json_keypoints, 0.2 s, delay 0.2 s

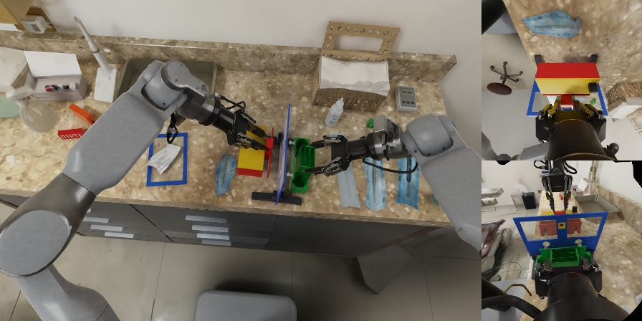R 544 -128 88, 4 78 -63, 100 -5 0, 66. L 547 -14 156, -4 -76 -65, 100 -5 0, 28. Camera 176 24 821, 43 3 -90, 8 -100 0
{"right": {"points": [538.5, -221.6, 163.0, 500.7, -126.1, 87.5, 586.6, -130.7, 87.7]}, "left": {"points": [551.8, 77.5, 233.8, 570.9, -15.2, 156.3, 523.0, -12.6, 156.2]}}

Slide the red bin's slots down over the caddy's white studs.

{"right": {"points": [539.2, -208.3, 163.2, 522.3, -114.0, 87.6, 566.5, -116.4, 87.7]}, "left": {"points": [552.8, 69.5, 238.9, 558.0, -22.5, 161.5, 538.0, -21.4, 161.4]}}
